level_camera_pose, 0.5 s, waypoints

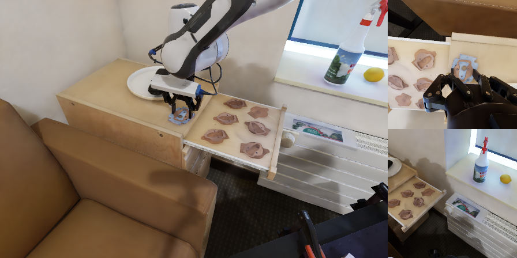R -17 484 604, -1 100 0, -94 -1 35, 62. Camera 492, 3 68 73, 100 -5 0
R496621401499600500406499535062

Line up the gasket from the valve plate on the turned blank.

R541615413500600501425499566045
